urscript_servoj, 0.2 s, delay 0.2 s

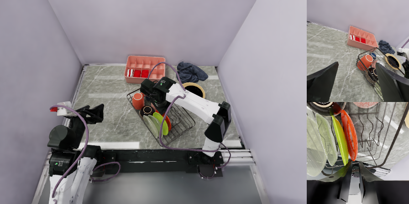R joints 53 104 100 -82 15 18, 214 -70 188, 24 -9 -97, 54 -81 22, 18. L joints -6 8 35 -26 1 -24, 184 271 303, 99 -12 3, -12 -90 41, 86. Camera -126 10 857, 51 -2 -86, -1 -100 2
servoj([0.9230, 1.8153, 1.7451, -1.4370, 0.2576, 0.3149]) # right
rq_move(203) # right
servoj([-0.1118, 0.1372, 0.6091, -0.4488, 0.0094, -0.4107]) # left
rq_move(0) # left

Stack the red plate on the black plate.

servoj([0.9137, 1.7932, 1.6537, -1.3607, 0.2552, 0.3007]) # right
rq_move(202) # right
